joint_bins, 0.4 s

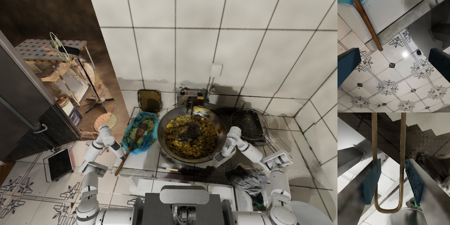R joints -23 64 37 -97 71 118 26, 379 -281 241, 0 1 -100, 56 -83 -1, 33. L joints -141 -65 123 -108 -63 131 -16, 413 426 294, -4 -3 -100, -63 -77 5, 94. Camera -96 29 1348, 66 4 -75, 3 -100 -3

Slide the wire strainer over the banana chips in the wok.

132 133 121 132 129 124 132 0 128 128 128 128 128 128 128 255
